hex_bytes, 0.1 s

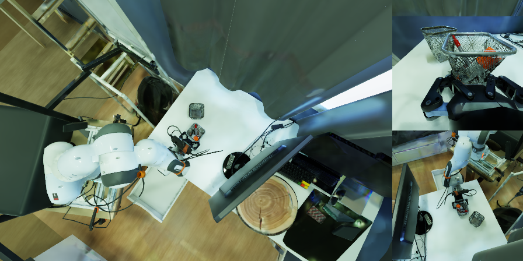R 2 1124 162, 59 36 72, 77 0 -63, 75. Camera 1143, 0 99 16, 100 0 0

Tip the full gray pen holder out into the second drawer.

8018048018008008009C5
